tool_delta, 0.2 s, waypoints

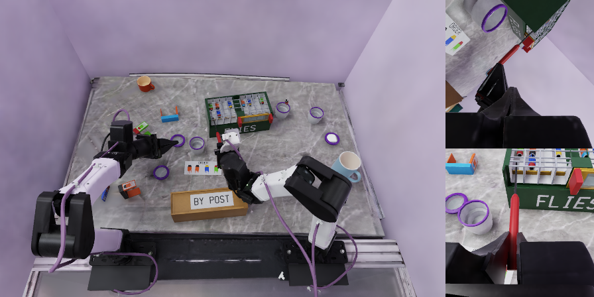R 18 858 508, -24 21 95, 97 1 24, 12. L -149 804 494, 59 55 60, -7 -70 71, 0. Camera 965, 2 86 51, 100 -2 0

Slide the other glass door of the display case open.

R497501505498500500488 L500500500500500500500
